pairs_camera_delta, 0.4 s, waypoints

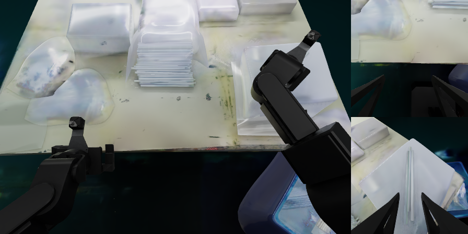R 323 -133 599, 49 -15 86, 71 64 -30, 46. L -231 99 566, -4 -7 100, 100 -2 3, 100. Camera 1280, 2 -43 -90

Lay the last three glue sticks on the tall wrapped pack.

R: position x=+2 y=+20 z=-69 rotation rx=+8.8 ry=-7.1 rz=-25.2 grip=+13 | L: position x=+0 y=+0 z=+0 grip=+1
